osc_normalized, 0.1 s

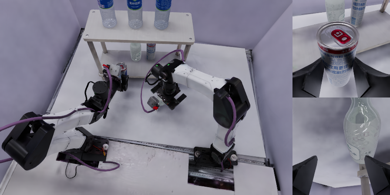R 273 -92 77, 0 -9 -100, 68 73 -6, 87. L 322 166 155, 95 -29 -8, -29 -96 -1, 49. Camera -138 25 828, 46 2 -89, 8 -100 2

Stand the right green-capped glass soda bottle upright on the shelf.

[0.008, 0.011, -0.003, -0.015, 0.001, 0.027, -1.00, 0.002, -0.002, 0.000, 0.000, 0.000, 0.000, 0.47]
